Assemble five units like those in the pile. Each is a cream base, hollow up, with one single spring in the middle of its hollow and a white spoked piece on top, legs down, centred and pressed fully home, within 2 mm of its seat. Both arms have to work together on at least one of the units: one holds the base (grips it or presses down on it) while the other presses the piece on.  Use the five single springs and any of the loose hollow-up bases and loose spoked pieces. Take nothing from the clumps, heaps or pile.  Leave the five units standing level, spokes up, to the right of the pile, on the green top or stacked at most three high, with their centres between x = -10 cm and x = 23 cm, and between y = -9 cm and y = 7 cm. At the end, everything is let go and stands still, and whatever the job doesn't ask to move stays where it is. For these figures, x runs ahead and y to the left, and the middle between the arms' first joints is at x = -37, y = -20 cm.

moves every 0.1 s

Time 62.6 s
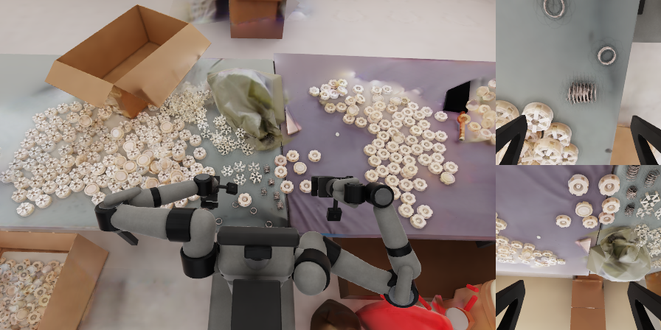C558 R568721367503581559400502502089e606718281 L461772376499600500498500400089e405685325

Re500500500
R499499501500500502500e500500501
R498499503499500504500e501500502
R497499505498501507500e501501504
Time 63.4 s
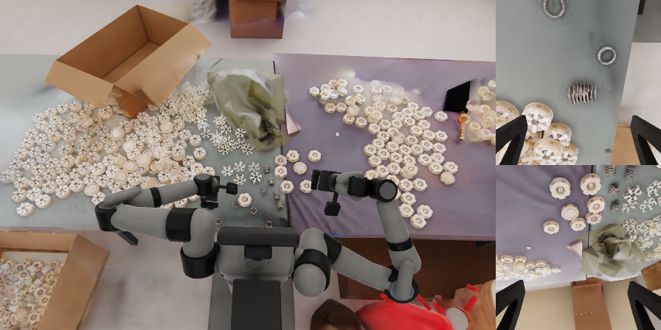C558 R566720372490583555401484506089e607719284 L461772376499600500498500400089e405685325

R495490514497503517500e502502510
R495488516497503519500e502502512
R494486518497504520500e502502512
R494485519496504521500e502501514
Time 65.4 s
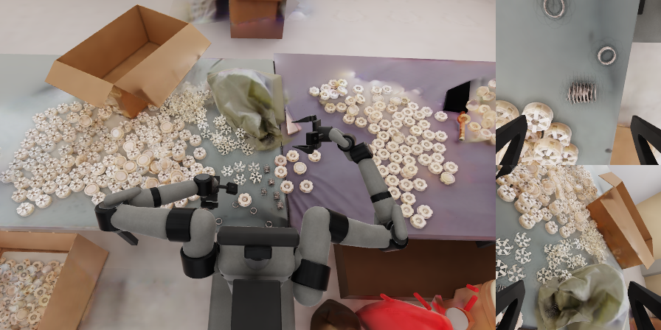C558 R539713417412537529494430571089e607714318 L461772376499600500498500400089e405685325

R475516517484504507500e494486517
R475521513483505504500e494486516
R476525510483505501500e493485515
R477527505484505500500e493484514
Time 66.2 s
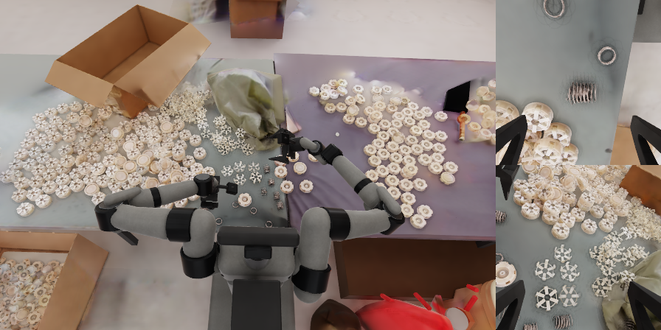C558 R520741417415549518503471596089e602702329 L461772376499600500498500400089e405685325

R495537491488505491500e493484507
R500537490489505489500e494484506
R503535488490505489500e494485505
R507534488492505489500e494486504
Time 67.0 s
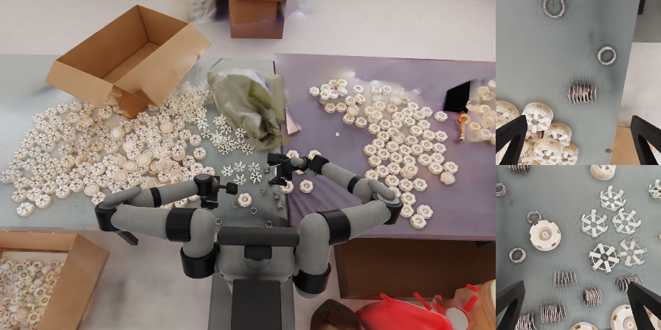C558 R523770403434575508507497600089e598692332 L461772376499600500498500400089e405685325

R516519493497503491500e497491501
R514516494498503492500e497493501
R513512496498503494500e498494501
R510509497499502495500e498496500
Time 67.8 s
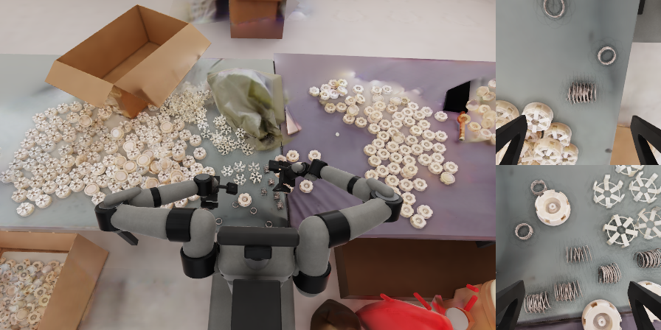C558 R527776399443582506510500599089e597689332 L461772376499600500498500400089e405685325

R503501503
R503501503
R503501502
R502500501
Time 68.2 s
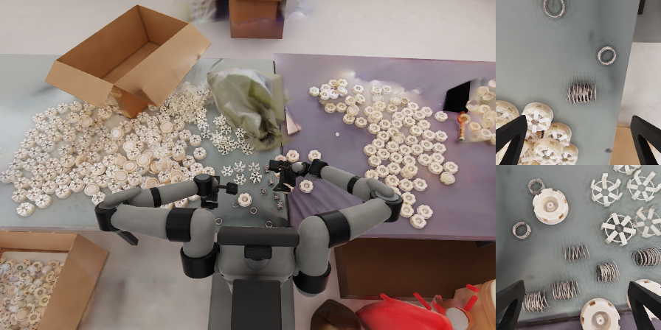C558 R528777399443582506511500599089e597689332 L461772376499600500498500400089e405685325

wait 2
R492503497 L495504498500496499489
R484506493 L489509495501493498489
R471510488499499501494 L479517492501491498482
R461511485499498501494 L474523489500491498489
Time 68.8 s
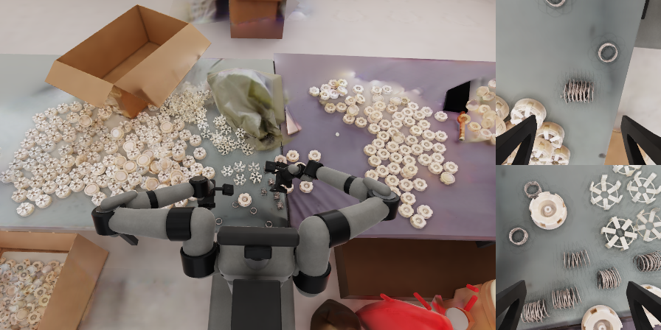C558 R523779399444583509513498599085e595691334 L456777375502600501506501400069e403685322

R466510487 L478519491500493499494e499492490
R467510486 L478517492500494499491e500491492
R466511487 L479514496501495499491
R463513485 L478515497502494499494
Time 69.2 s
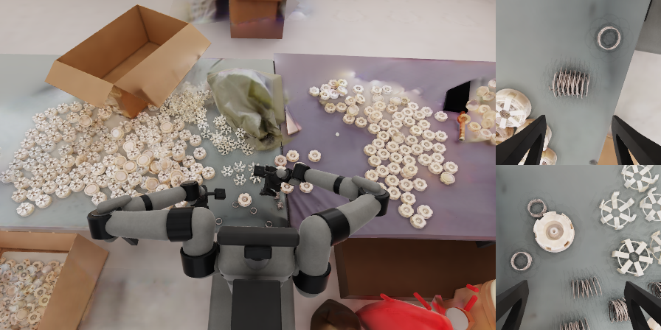C558 R512783396445583509513498599083e591696339 L448784372504600502514501401056e402684318

R459515483499498502493 L479517492500493499492
R463516486499498502493 L484514493500494499492
R470516488 L488510497500496499500
R483512493 L491506499
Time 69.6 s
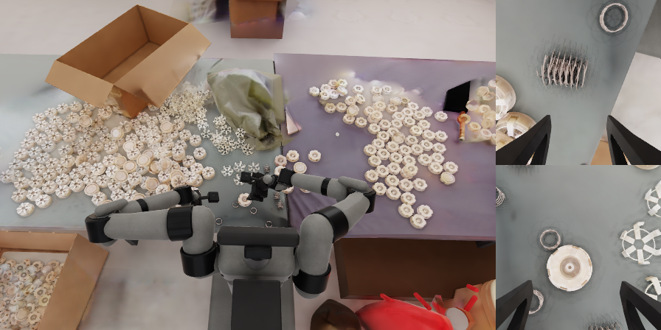C558 R498788392443582507511499599076e586703344 L443789369506600501521500402048e401684316

R488512494 L492505499501497499495
R491513496 L493505499501496499495
R491515495 L491506498501496500500e502496500
R490511494 L493505499e502496501
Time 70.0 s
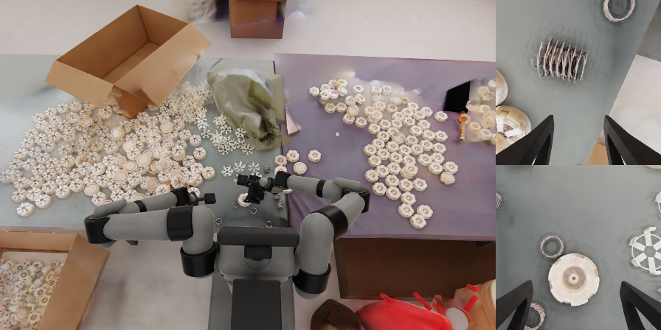C558 R495793391443582507511500599076e584707345 L439792368506600501525499403043e401683315

R492509496 L496502501501499500500
R495507497 L500499505
R498507497 L500501502501498499500
R499507498 L498502501501497499500
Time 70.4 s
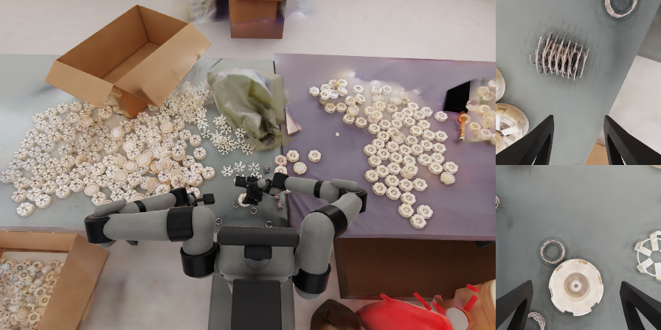C558 R494795391443582507511500599076e582709346 L439792368507600502527500404043e402683315

R499507498 L496502501501497499500
R498507498 L496503500500497499500
R498507498 L494503500500497499500
R498505498 L495502501
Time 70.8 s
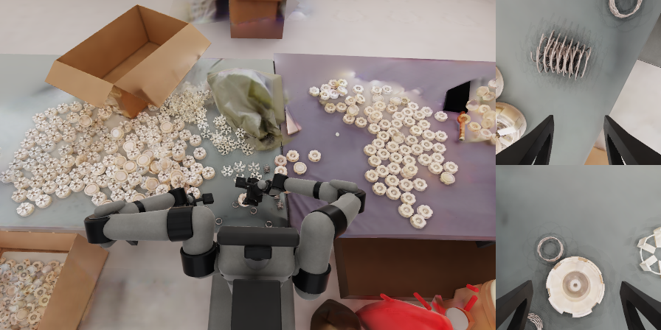C558 R494797391444582507512500599076e582710346 L438793368509600502530499405043e401683315

R497502497 L497501501
R497500497
R497500498
R498501498
R498500498
R498500498
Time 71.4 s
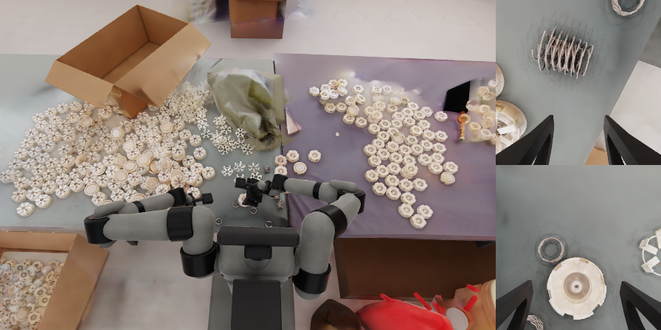C558 R493798391443582507511500599076e582711346 L437793368509600503530500405043e401683315

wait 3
R498507500
R498515502
R500520502
R501519501
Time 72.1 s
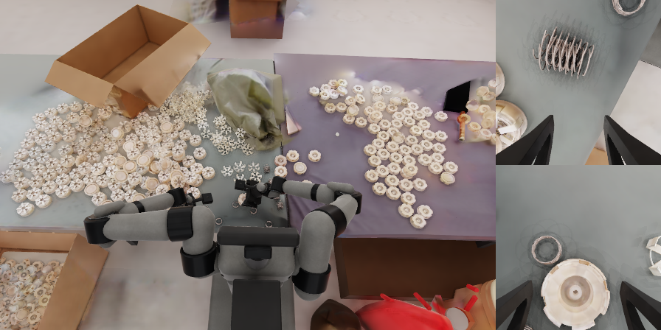C558 R493803391443582507511499599076e580714346 L437793368509600503530500405043e401683315

R500511501
R499504501
R500499502500500500469
R501498502500500500469
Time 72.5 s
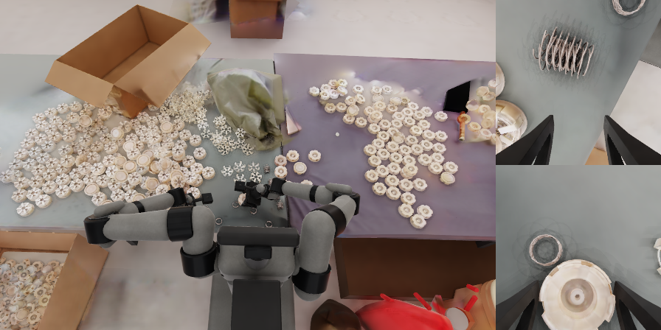C558 R492805391443582507511499599058e579715346 L437793368509600503530500405043e401683315

R502498502500500499481
R502497502500500499493
R501498501499500500493
R502499501499501500493
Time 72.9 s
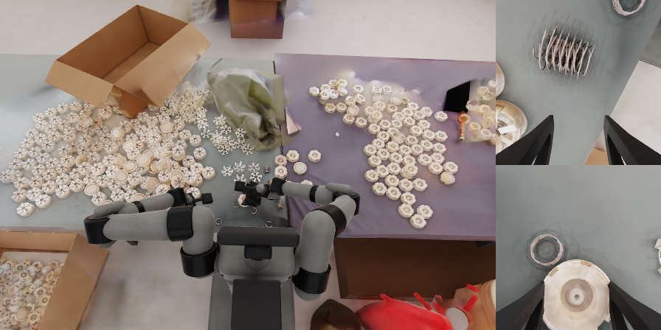C558 R492805391443582506511500599052e579715346 L437793368509600503530500405043e401683315

R502492501
R502485501
R493476504500503500490
R483471506501506500490
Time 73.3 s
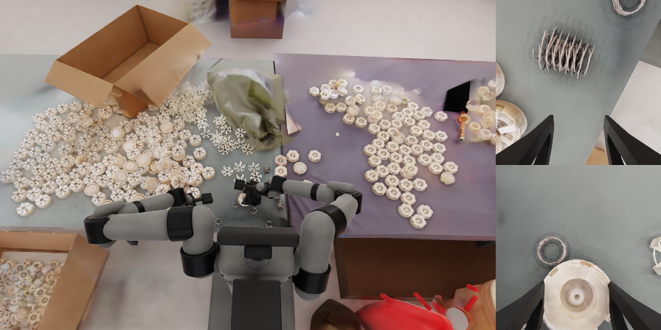C558 R492800390444583507514501599052e580713347 L437793368509600503530500405043e401683315

R484477506501505500490
R474487507501506501490
R470498509500510500490
R469499508500509501490
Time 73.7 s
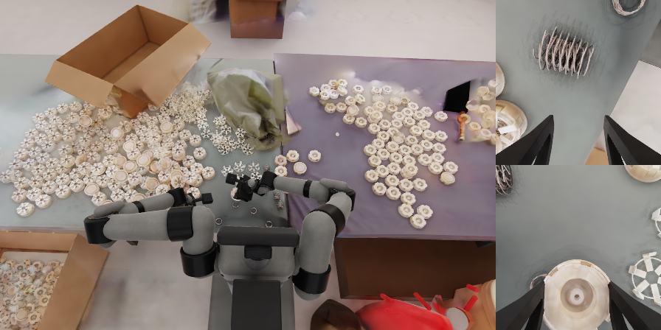C558 R484795394445582513522499597052e576715349 L437793368509600503530500405043e401683315

R470507503499509501490
R475514507500512500490
R485520505500510499490
R490518499499505500490
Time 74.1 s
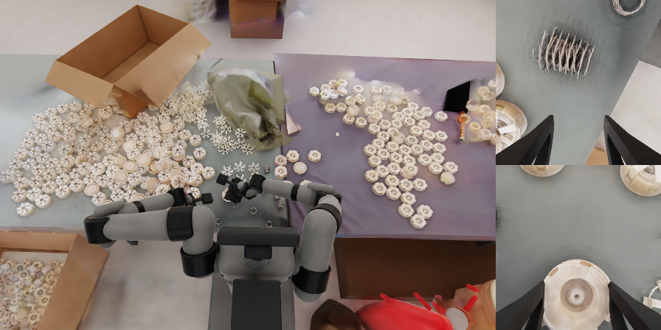C558 R473800395446582520534500594052e567724350 L437793368509600503530500405043e401683315

R498516500
R502515502
R501509501
R500503501
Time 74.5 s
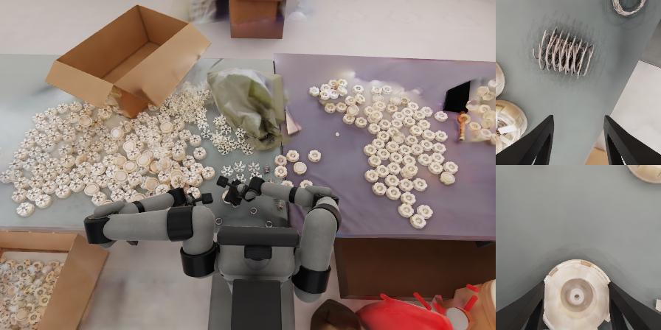C558 R474805396447582521536500593052e565726350 L437793368509600503530500405043e401683315

R499500501500500501518 L510500503500506500500
R500499502500500501518 L520499506500512500500
R501499502500501500515 L529498508499517499500
R502499501 L532498508499519499500
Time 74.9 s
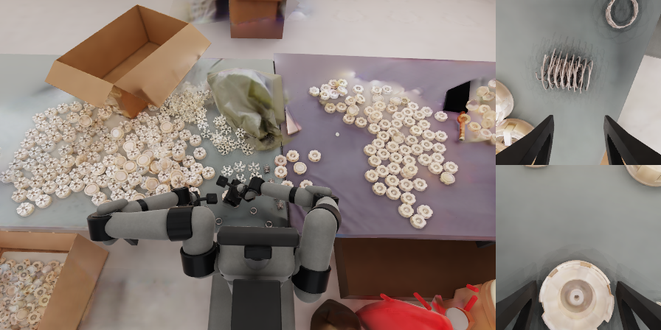C558 R473805396447582521536500593068e565726350 L443793371508600502515501401043e402685318

R503490502 L531498509500520499500
R504482504 L530499509499519500500
R511472503 L527499508499517500500
R519466506 L525499508500516500500
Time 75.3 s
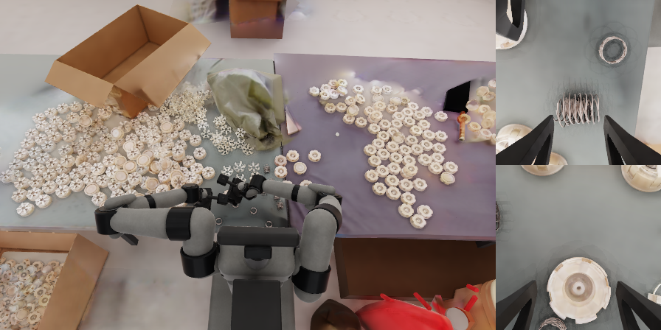C558 R475798395446582519536501593068e569723350 L454792375509600500491501400043e404688323

R522472505 L520499505499513500500
R528479504501501499505 L519499504499512500500
R532481501500500500505 L519499505499513500500
R535480500 L520500505499513500500
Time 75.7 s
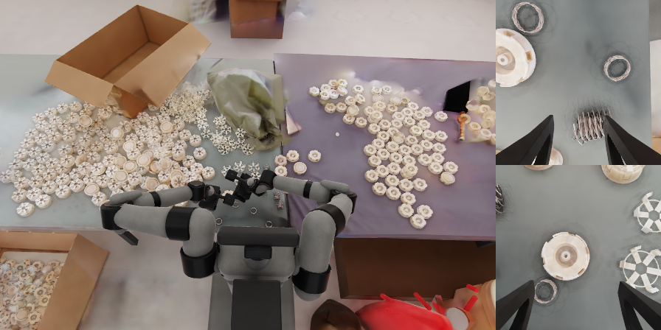C558 R486790395447582521536500593072e578715347 L461792377509600499474501403043e406690327

R537483500 L520500506499513500500
R536483499 L520499505500513501500
R536484499 L520499505500513501500
R523491498 L513499502499509500500
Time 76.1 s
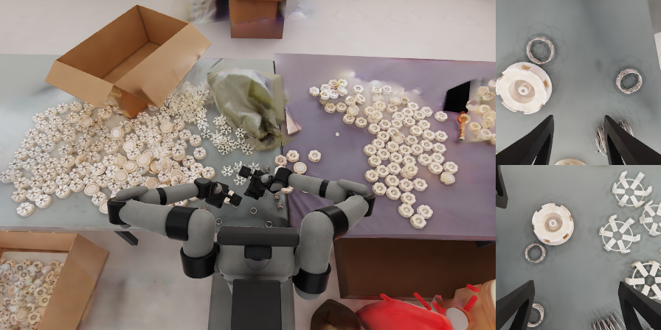C558 R500784396447582522537499593072e588706342 L469791380509600497459501409043e408692332

R522491498500500500505 L513499504499509500500
R525487497500499501505 L516499507500512501500
R531486498 L519498509500513501500
R532488501 L524499510500515500500
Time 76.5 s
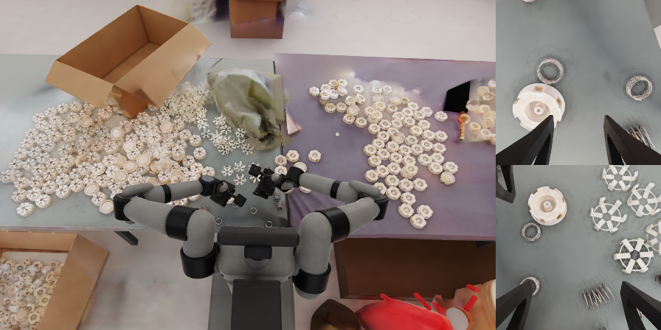C558 R510780395447582522537500593076e594700337 L475792382508600495446500416043e411694336

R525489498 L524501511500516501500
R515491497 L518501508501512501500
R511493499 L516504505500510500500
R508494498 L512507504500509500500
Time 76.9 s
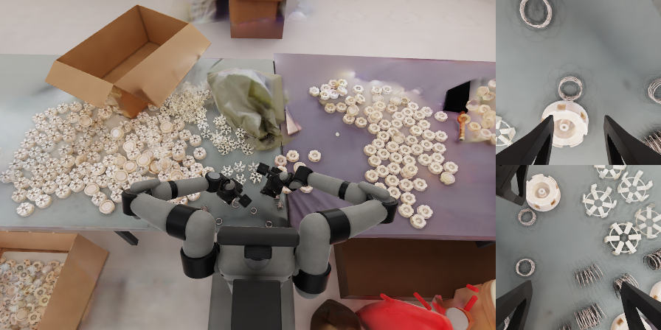C558 R517778395447582522538500593076e597695333 L481793385507600495433501426043e415697340

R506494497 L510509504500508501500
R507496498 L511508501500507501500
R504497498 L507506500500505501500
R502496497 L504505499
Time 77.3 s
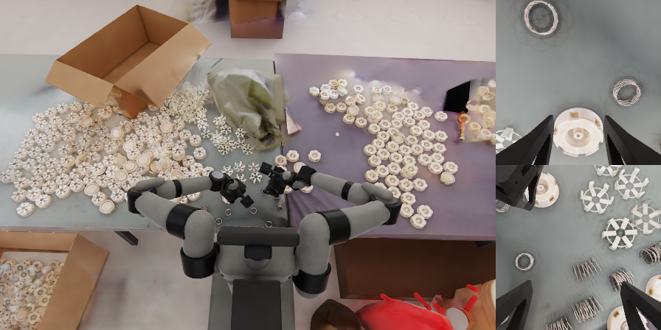C558 R519777395447582522538500593076e598694332 L484796386507600495428501431043e417699343

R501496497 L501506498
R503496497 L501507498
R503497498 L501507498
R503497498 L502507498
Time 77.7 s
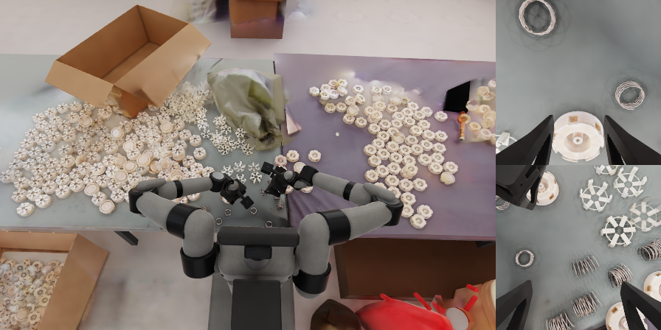C558 R521776395447582522537500593076e599693331 L484798386506600494428501431043e418700343

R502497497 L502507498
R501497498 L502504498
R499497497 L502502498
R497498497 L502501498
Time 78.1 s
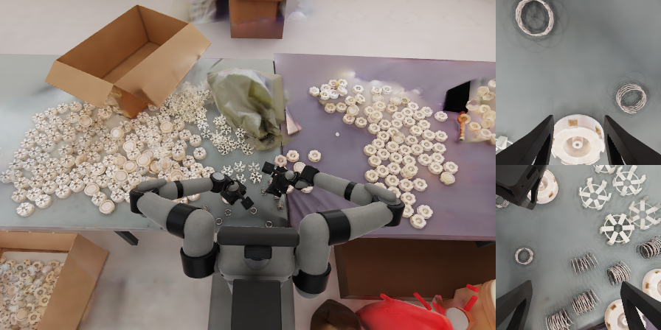C558 R522776395447582522537500593076e599692330 L484799386506600494428500431043e418701343

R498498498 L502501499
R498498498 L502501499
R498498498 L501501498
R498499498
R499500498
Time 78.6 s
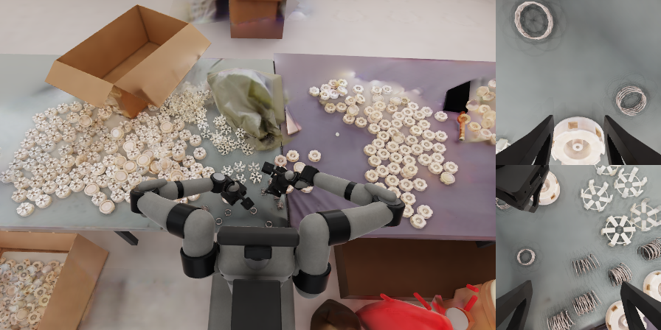C558 R521775395447582521537500593076e599692330 L485799385506600494427500431043e418701343

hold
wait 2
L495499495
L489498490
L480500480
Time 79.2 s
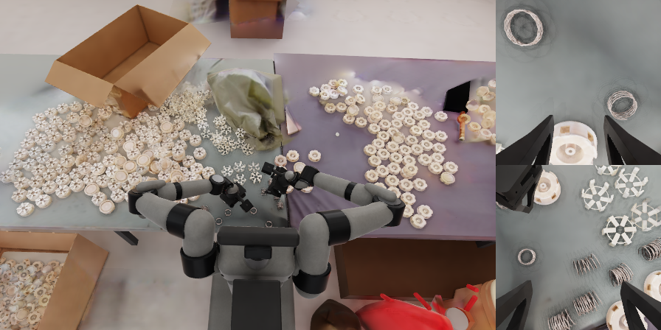C558 R521775394446582521537500593076e599692330 L483799382506600494427500432043e416700342

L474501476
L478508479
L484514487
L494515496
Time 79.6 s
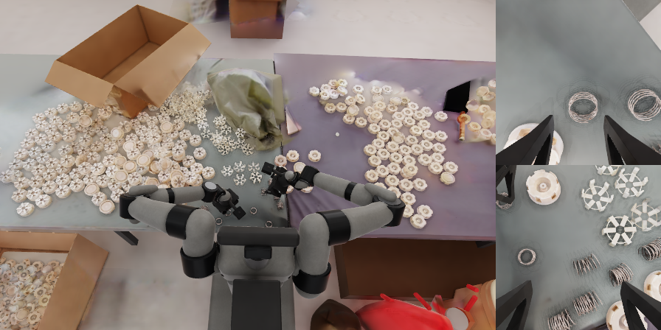C558 R521775394446582521537500593077e599692330 L475803376506600495427501432043e413698337

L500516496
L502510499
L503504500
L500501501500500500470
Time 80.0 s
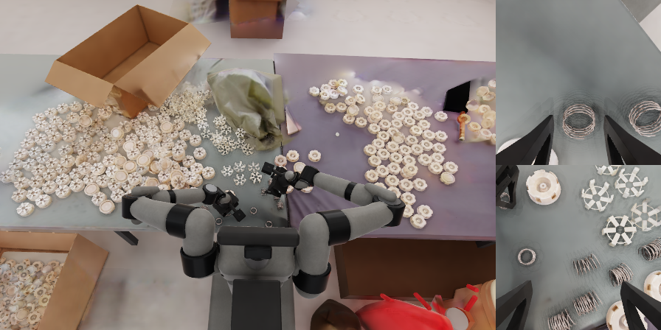C558 R521775394446582521537500593077e599692330 L476806375506600494427500432037e413700338

L499500501500500500470
L500498501500500500482
L500497501500500500494
L500497501500500500494
L500498500499500500494
L499492500499500500504
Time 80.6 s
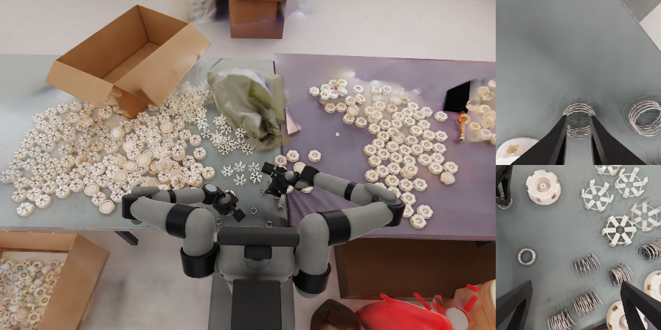C558 R521775394446582521537500593077e599692330 L476806375506600494427500432020e413700338

L498485499
L498477504500496500500
L497475509500492500500
L497478515500487501500
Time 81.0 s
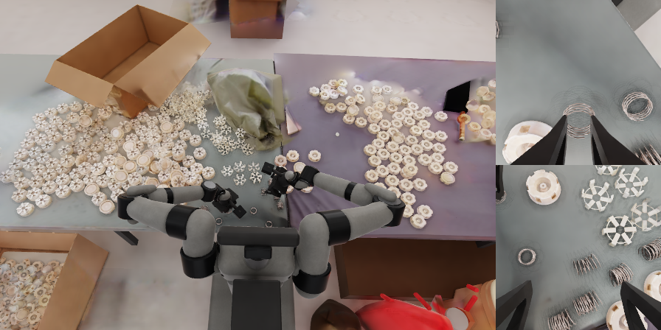C558 R521775394446582521537500593077e599692330 L476798376508600494432501427020e412696336

L497480520501483501500
L499486520500482501500
L500490520500482500500
L501492522500482500500
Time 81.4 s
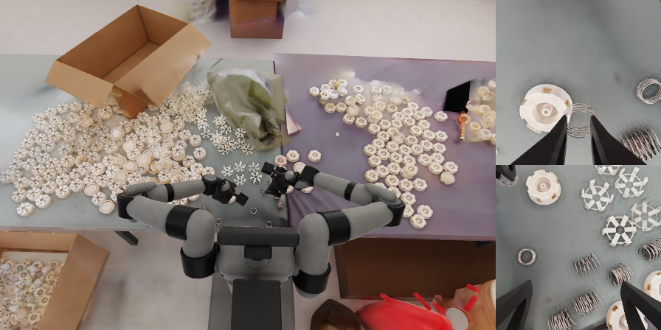C558 R521775394446582521537500593077e599692330 L475793385508600497452501412020e412696337

L502493522500482500500
L501496522499481500500
L502498521499483499500
L502500514499489499500
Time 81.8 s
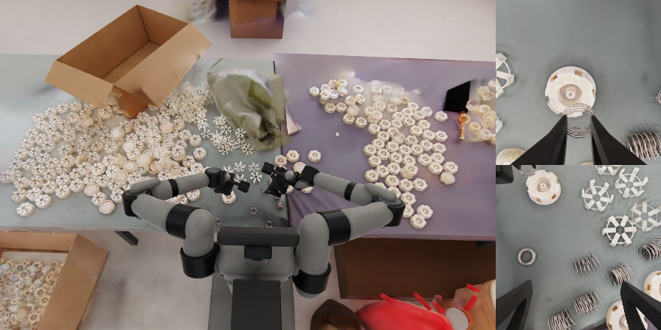C558 R521775394446582521537500593077e599692330 L475791393508600498474500403020e415699341

L502505509500491499500
L501508509500490500500
L501508509500491500500
L502506507500493499500
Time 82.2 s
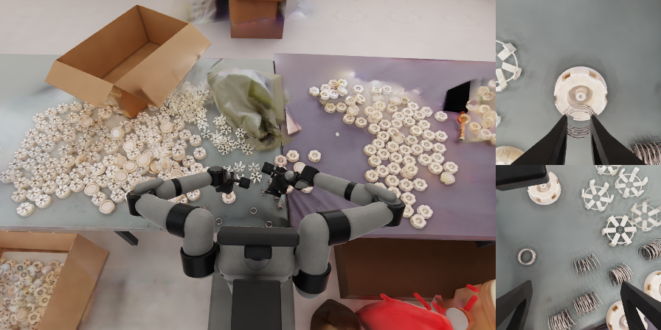C558 R521775394446582521537500593077e599692330 L476794396508600499485500401020e416702342

L502505505500496499500
L500505503
L501506501
L501505502
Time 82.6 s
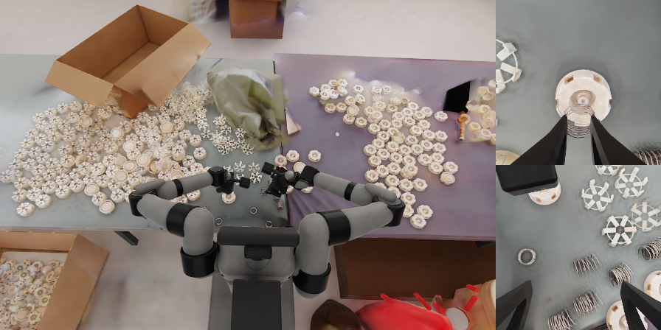C558 R521775394446582521537500593077e599692330 L476796396509600499488500401020e417704343

L501505502
L501504503
L501502503
L501500502
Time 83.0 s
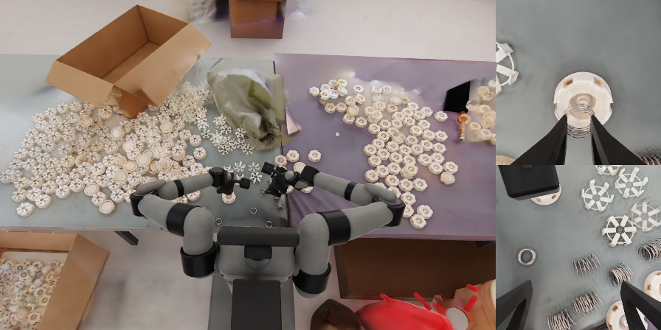C558 R521775394446582521537500593077e599692330 L476798396509600499488500401020e417705343

L501499503
L501499503
L501499503
hold
hold
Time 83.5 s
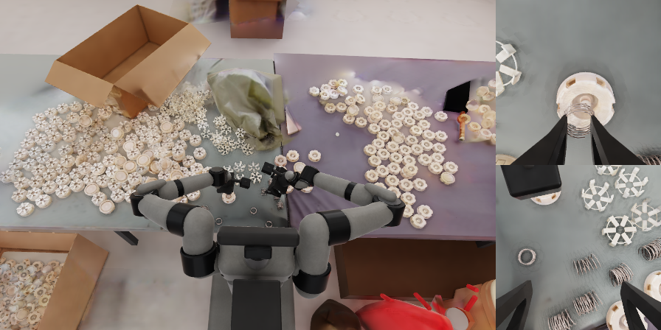C558 R521775394446582521537500593077e599692330 L476797397509600499488500401020e417706343

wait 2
L499505495
L497511490
L498515491
L499515493
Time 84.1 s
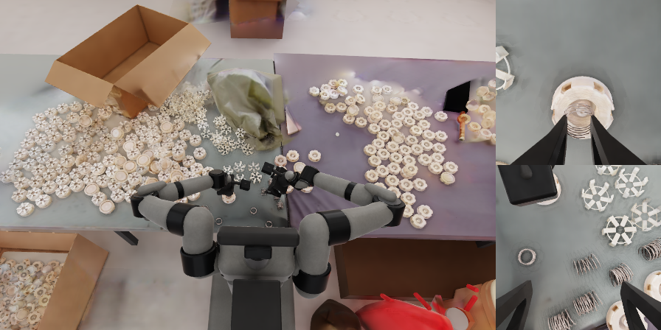C558 R521775394446582521537500593077e599692330 L476801396509600500488501401020e417707343

L499510496
L501505497
L501503496499500500514
L501502496499500500512
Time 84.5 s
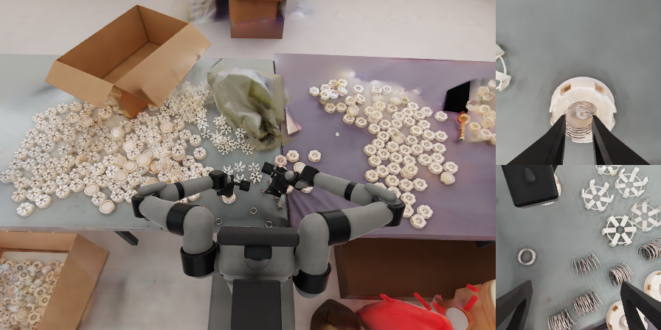C558 R521775394446582521537500593077e599692330 L476802396509600500489501401026e417708343

L500501496499500500508
L499500497
L499493500
L500485503499501500500
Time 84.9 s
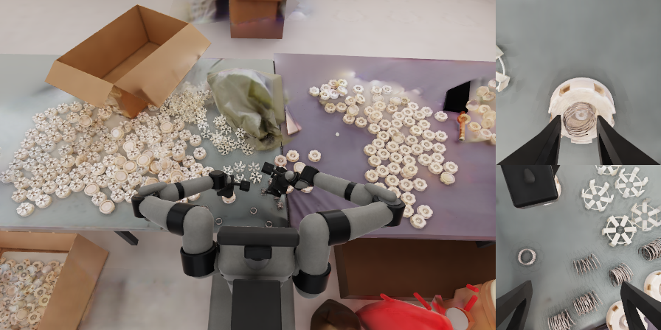C558 R521775394446582521537500593077e599692330 L476801396509600500488501401030e418708343

L504481515499503499512
L506480526499503498512
L505485524500501499508
L509489525500502499510
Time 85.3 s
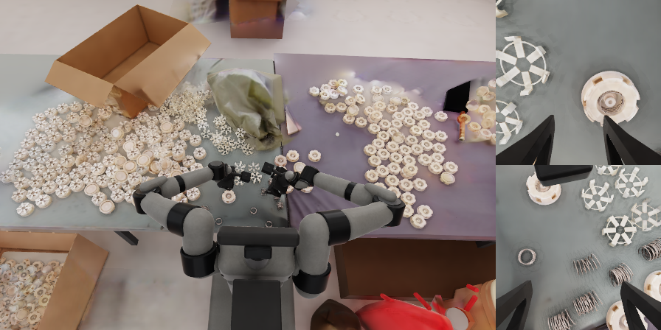C558 R521775394446582521537500593077e599692330 L478795404511599499486501401044e420706346

L511493528499503498509
L510493533499503498505
L511493532499503499509
L512493533499503499509
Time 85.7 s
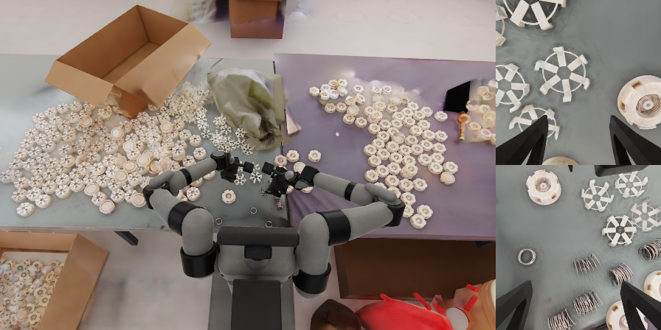C558 R521775394446582521537500593077e599692330 L481794417513599498482500402055e427708351

L513493532500503498506
L513496532500503498509
L512500529499503498509
L512502525499502498505
